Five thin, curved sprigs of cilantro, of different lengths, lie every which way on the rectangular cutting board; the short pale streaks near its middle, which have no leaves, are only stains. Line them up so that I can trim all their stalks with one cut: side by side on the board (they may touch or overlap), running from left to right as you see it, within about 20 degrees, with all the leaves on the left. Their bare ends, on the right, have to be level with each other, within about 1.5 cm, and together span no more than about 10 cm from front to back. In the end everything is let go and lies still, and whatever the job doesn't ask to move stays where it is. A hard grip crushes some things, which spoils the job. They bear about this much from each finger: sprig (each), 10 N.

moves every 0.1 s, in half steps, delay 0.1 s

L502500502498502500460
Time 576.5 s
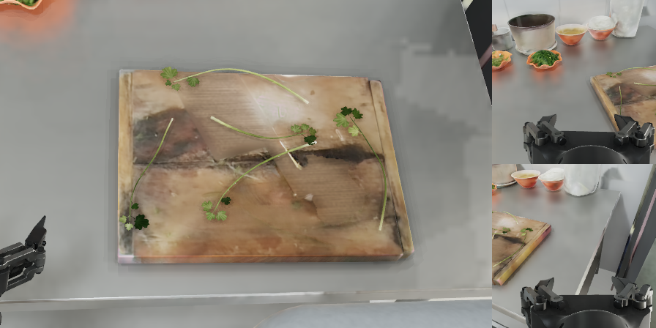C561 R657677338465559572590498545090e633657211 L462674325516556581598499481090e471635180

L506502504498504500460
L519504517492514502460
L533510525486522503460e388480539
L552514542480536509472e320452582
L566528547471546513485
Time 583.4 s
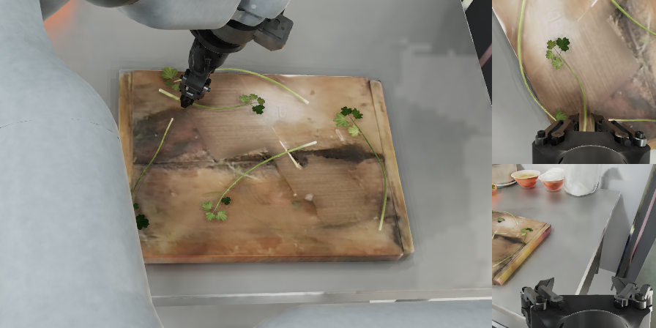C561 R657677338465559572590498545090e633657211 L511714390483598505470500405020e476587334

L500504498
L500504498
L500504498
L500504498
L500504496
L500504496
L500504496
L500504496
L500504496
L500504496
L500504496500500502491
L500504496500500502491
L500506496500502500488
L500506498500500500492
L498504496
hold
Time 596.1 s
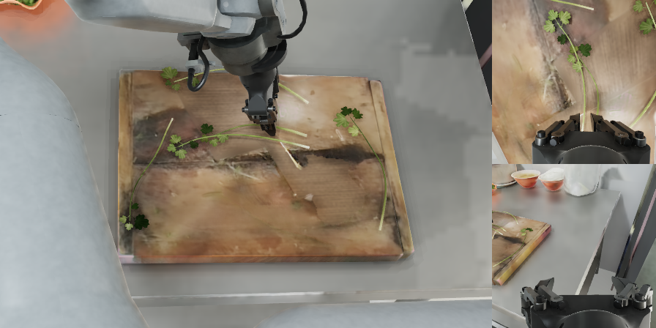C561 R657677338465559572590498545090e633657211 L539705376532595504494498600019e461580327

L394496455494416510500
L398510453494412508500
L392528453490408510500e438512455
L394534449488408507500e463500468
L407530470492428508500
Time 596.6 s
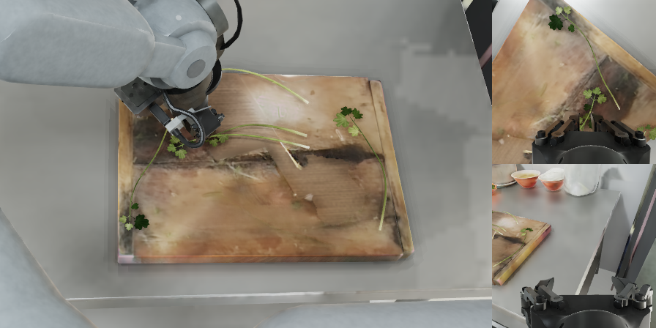C561 R657677338465559572590498545090e633657211 L510708367513598517420500559019e441581316

L431528475494450506500
L471518487496476502500
L494510492e512486509
L500504498e514482511
L496500502
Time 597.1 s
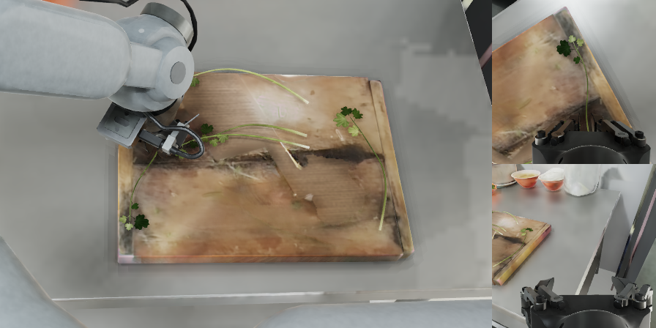C561 R657677338465559572590498545090e633657211 L502712364507598516409500541019e438581313

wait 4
L500504500
L500508500
L500512500
L500514498e514494511
L500510498500500500492e516488511
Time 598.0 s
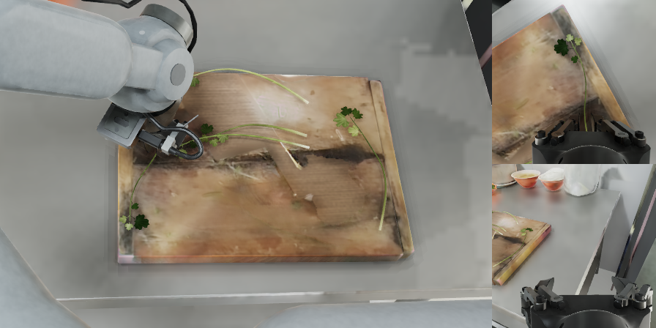C561 R657677338465559572590498545090e633657211 L502714365507598516409500541019e440581314

L498506500500500500492
L498506498500500500488
L500506496500500500492
L500506496
L500506496e512490509
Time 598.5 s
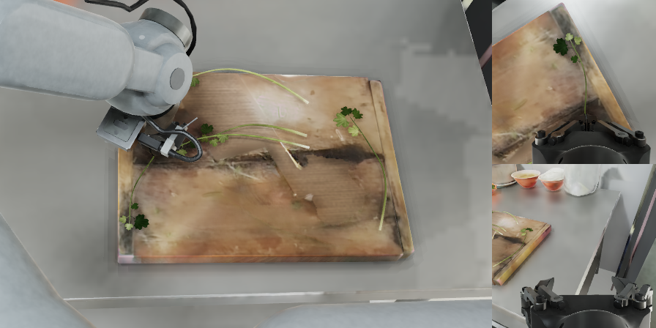C561 R657677338465559572590498545090e633657211 L501715365507598517409500540003e441579316

L500496496e512484507
L500488496
L506470496498504500500
L510458498500508500500
L520456503502516500500
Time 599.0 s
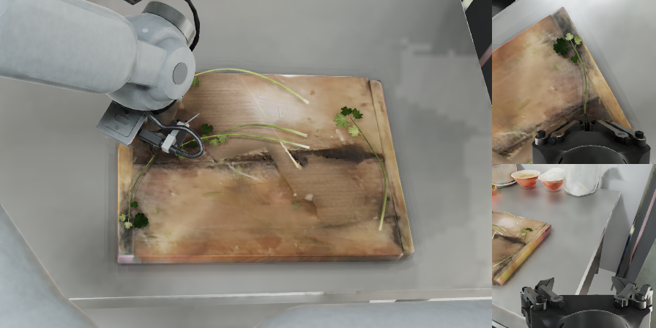C561 R657677338465559572590498545090e633657211 L502710365507598516410499543002e443574316

L526460499500522500500e520456505
L526472501500518498500e528458509
L516484503500514500500
L504496498500508502500
hold
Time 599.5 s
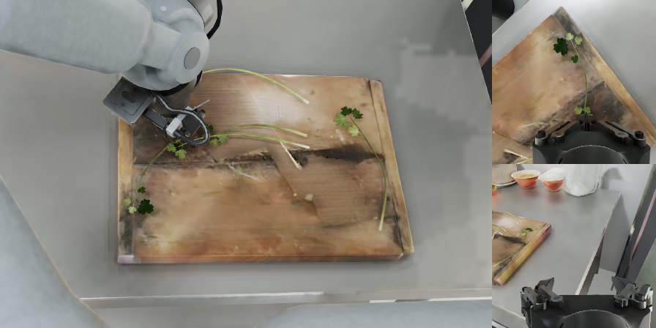C561 R657677338465559572590498545090e633657211 L507704365510598515417500555002e446567317

hold
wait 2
L518500499500514500500
L534500501500528500500
L570502507498556500500
L598504512500580500500e600478550
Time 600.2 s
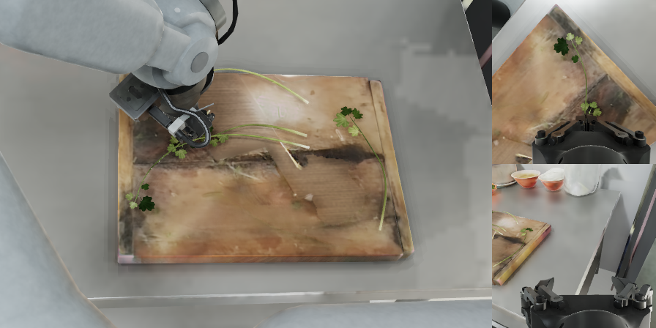C561 R657677338465559572590498545090e633657211 L514704365513598512433499574002e454567321

L609514515500586500500e618486555
L599524518500586502500
L585534518500572500500
L569538515500558500500
L534536511500530502500e519550517
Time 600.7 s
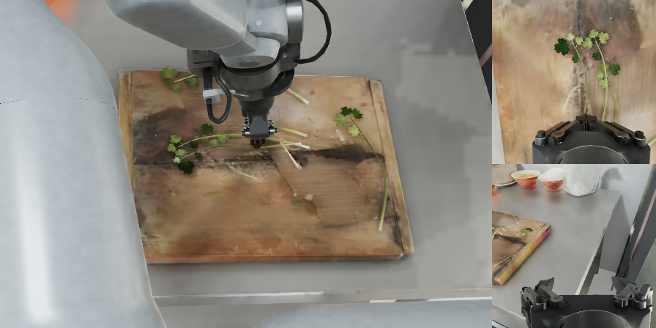C561 R657677338465559572590498545090e633657211 L540710368518598500500500600002e475568331

L508530508502506500500e480552507
L502518500
L502508498
L502504502500500500510e478524499
L500504500498500500510e474528497
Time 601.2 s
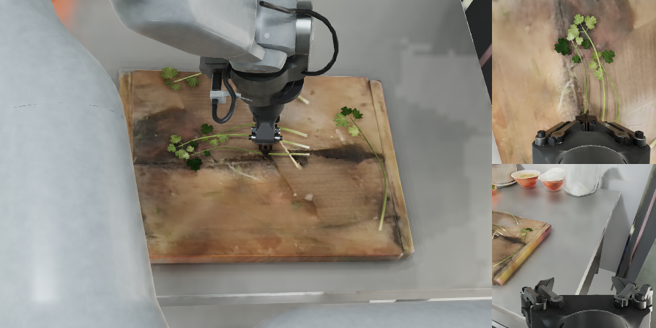C561 R657677338465559572590498545090e633657211 L541714369517599501504499600005e476575333

L504502498498498498507
hold
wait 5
L500494500
L500488500
L502468510500502498509
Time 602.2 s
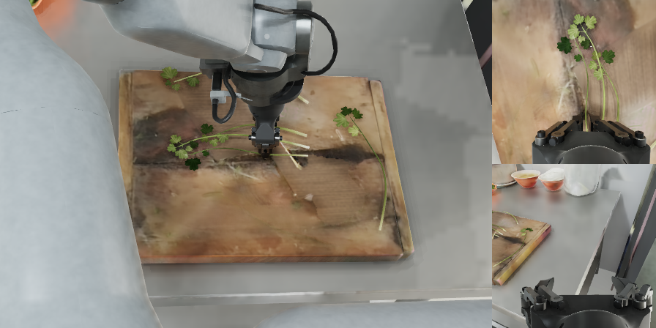C561 R657677338465559572590498545090e633657211 L541713368518598500503499600011e473577332

L501450520500506496509e480482491
L503460566504518490506e492504498
L507482604505526484500
L502510628505528484500
L498526632505530484500
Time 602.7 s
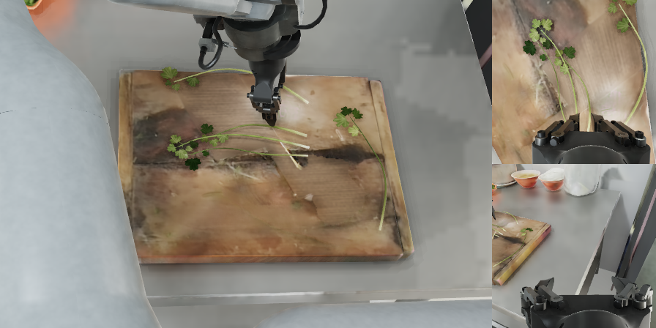C561 R657677338465559572590498545090e633657211 L544707385529596496523497597019e476582333

L493530614505522488500
L494526600504516490500
L497514558504508494500
L495508528
L498498508
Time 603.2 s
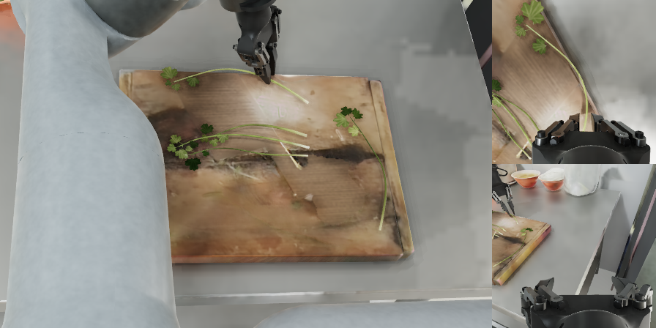C561 R657677338465559572590498545090e633657211 L543713402535593494535493593019e487598335

Le496510498
Le496510498
hold
hold
hold
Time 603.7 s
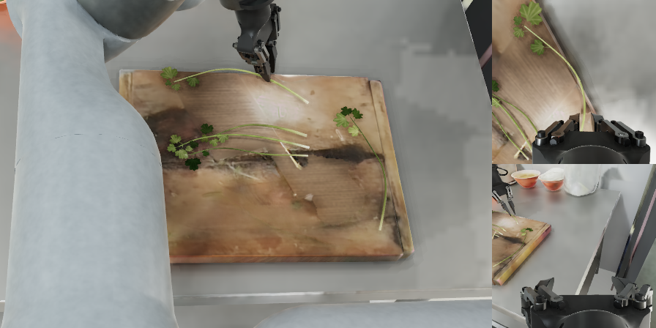C561 R657677338465559572590498545090e633657211 L543712403535593494535493593019e486599335

hold
hold
hold
hold
hold
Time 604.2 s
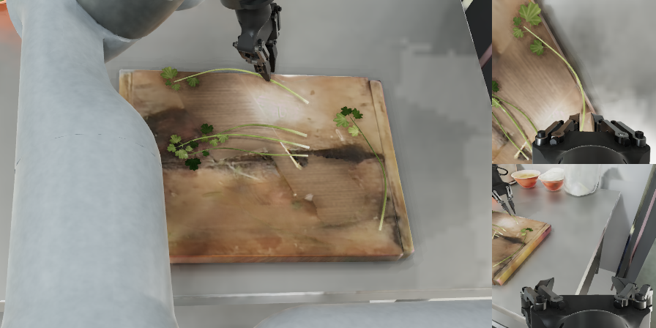C561 R657677338465559572590498545090e633657211 L543713403535593494535493593019e487599335

L498504500
L498508500
L500510500
L502508500
L504506500500500500492
L504506498500502500492
L504506498500502500488
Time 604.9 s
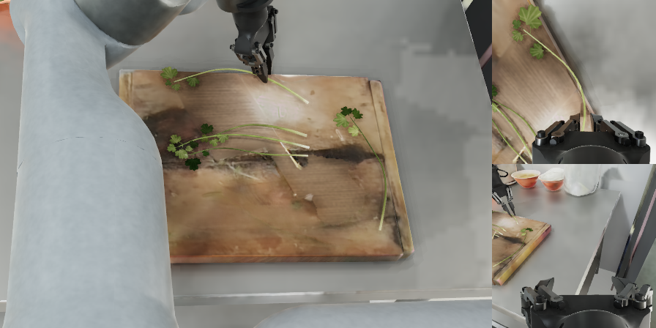C561 R657677338465559572590498545090e633657211 L542714403535593494535493593013e487601335

L504504498500500500492
L502504498
L502504498e498512498
L504494498e494506498
L504486498
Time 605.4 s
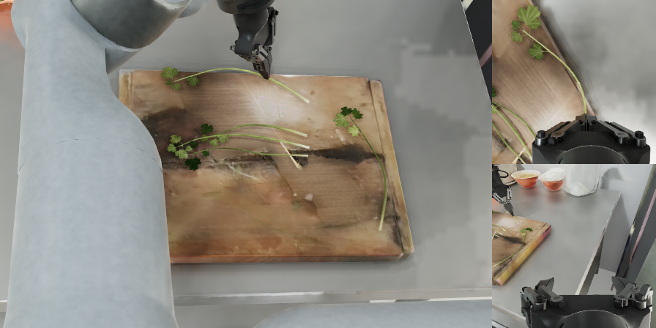C561 R657677338465559572590498545090e633657211 L542715403535594494535493593003e486601335

L502468496
L502454498
L502452494500496500500
L503458488500494500500
L503470488
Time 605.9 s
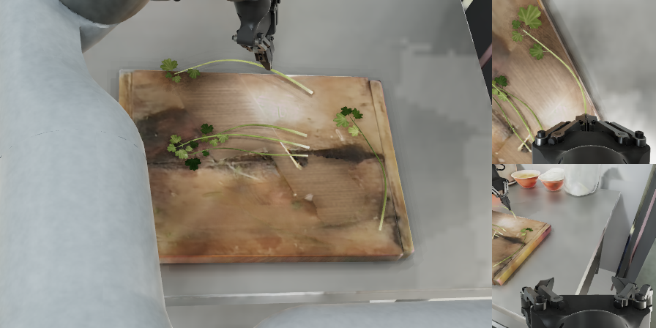C561 R657677338465559572590498545090e633657211 L542706402534594495532493595003e481595335

L502480490500498498500
L504490494
L502494498
L504496500
L504496500
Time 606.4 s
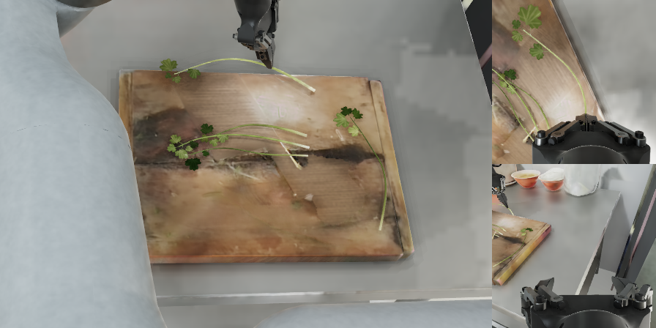C561 R657677338465559572590498545090e633657211 L542704400535594495531493595003e478592334

L504496502
L502496502
hold
hold
hold
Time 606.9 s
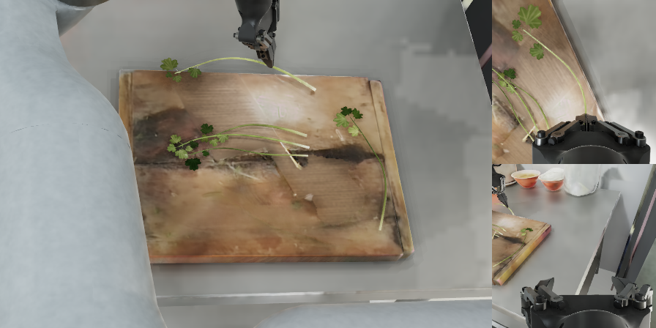C561 R657677338465559572590498545090e633657211 L542703400535593495531493595003e477591334

hold
L497512488500494500500
L491524478500488500500
L486536459498484500500
L484540453498482500500
L490536466498490500500
L499532480
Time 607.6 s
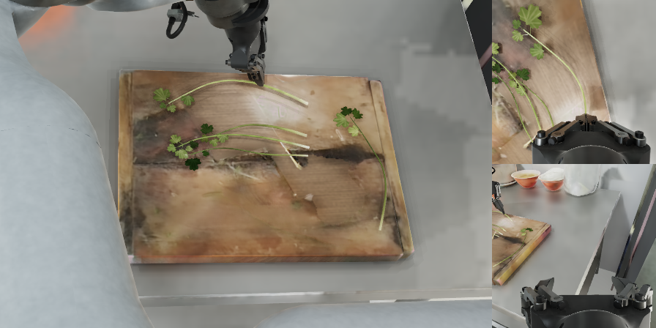C561 R657677338465559572590498545090e633657211 L539711394536593501518492598003e470591332

L500522492
L498514496
L500508500500500502509
L500508498500500502509
L500506498500500500507
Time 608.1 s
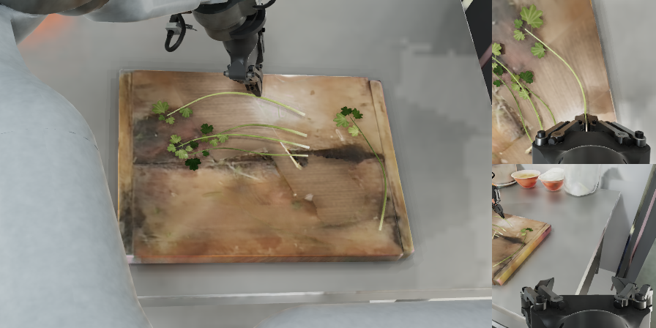C561 R657677338465559572590498545090e633657211 L539713394536593501518493598009e470593332

L498506498
L498506496
L498506496
L498504498
hold
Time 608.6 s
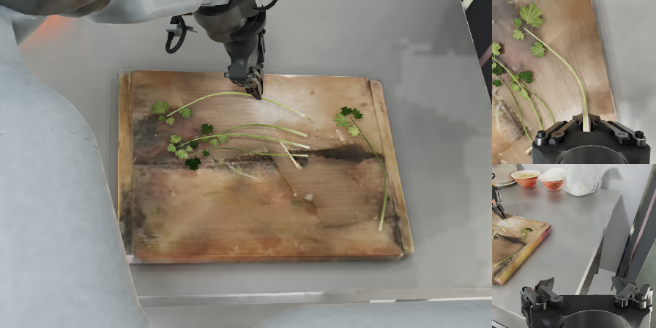C561 R657677338465559572590498545090e633657211 L539714393536593501518493598011e470593332

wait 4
L500492500
L500484500
L504460498500496502509
L510442494498492502509
L548448466498466502506
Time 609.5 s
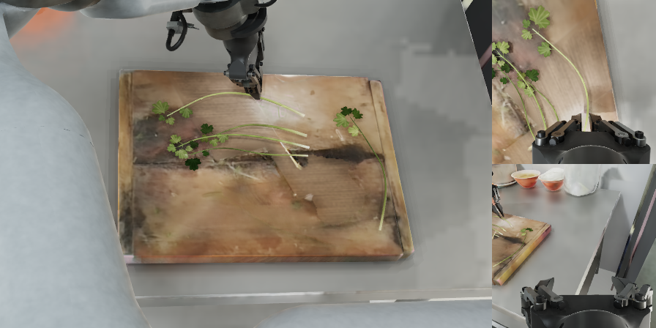C561 R657677338465559572590498545090e633657211 L539708392535594501514494599018e468591331

L575464439496440506500
L607484395488428505500
L619490389486416505500
L624506377482414501500e553552516
L624514377482404505500e589548524
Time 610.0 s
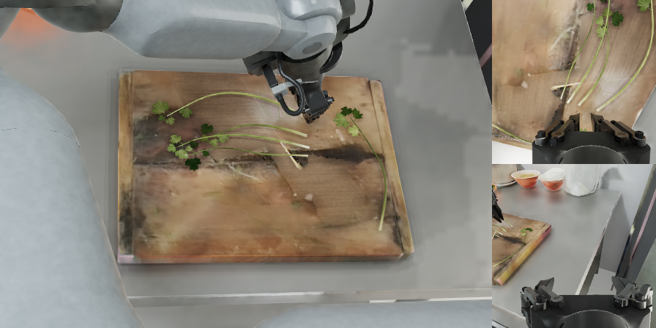C561 R657677338465559572590498545090e633657211 L561704377526596515450500587019e470593331

L626530363478390505500e617560525
L629542346474380505500e639576520
L598548356474398507500e626572512
L568546375476424507500e600562502
L536524446490474502500
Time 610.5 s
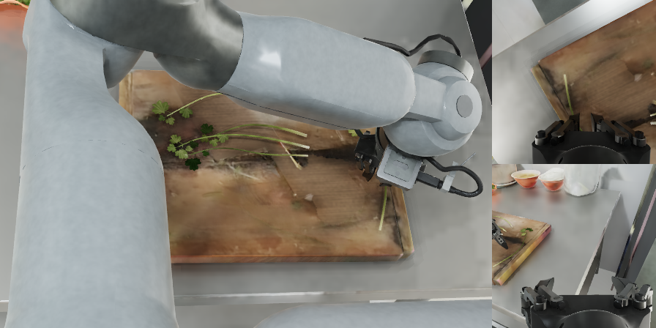C561 R657677338465559572590498545090e633657211 L585712350513598515405508529019e488604334

L504506504
L502500506
hold
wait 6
L502504500
L504506500
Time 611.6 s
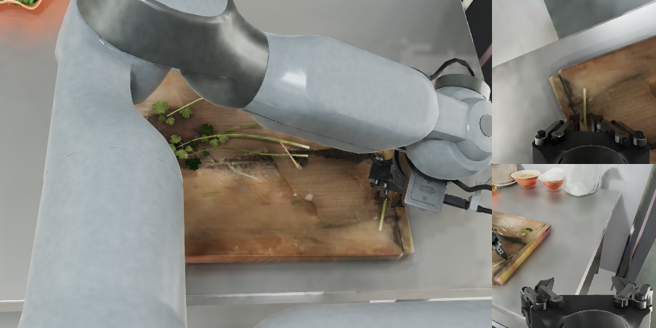C561 R657677338465559572590498545090e633657211 L586713351512598515404508526019e493607334

L502508498
L502508500
L500508500500500500492
L500506500500500500492
L500506500500500500488
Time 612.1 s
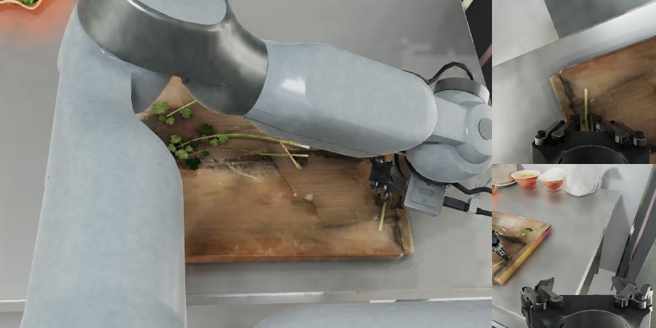C561 R657677338465559572590498545090e633657211 L586714352512598516404508526013e493609334

L500506498500500500492
L500504496
L500502498
L500494498
L500486498
L496468502500498500500
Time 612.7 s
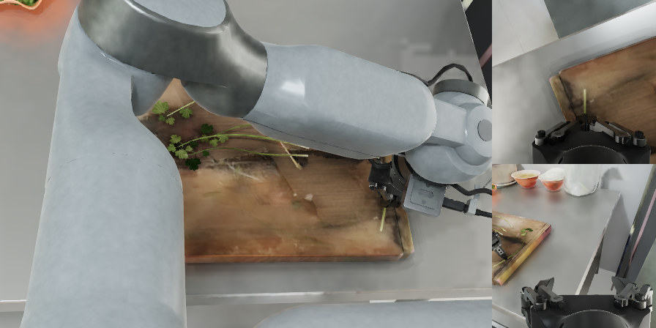C561 R657677338465559572590498545090e633657211 L586714351512598515404508526003e493609334

L492454510500494500500e492458510
L487454517500486498500e490454510
L479458523502480500500
L479472519502482502500
L487480515502488500500
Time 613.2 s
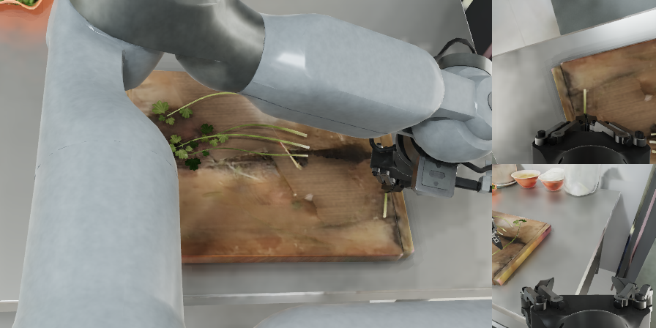C561 R657677338465559572590498545090e633657211 L583705354510598516401508514003e491603335

L492490508500494500500
L496494506
L498496504
L498498504
L498498504
L498498504
L498498504
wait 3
L490500510500490500500
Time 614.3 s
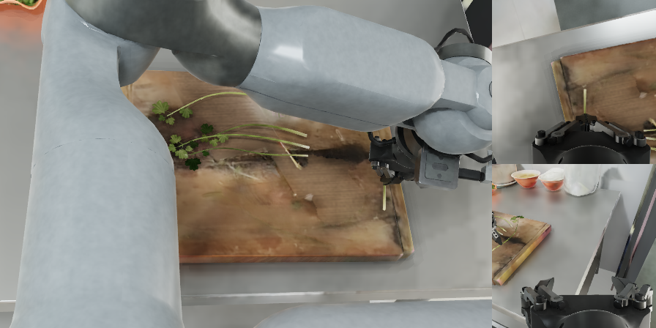C561 R657677338465559572590498545090e633657211 L582703355510598517401508511003e489602335

L479500519500478500500
L452500544500448500500
L427502563500422498500
L415504576500410498500e478492499
L413506576500406500500e490484502
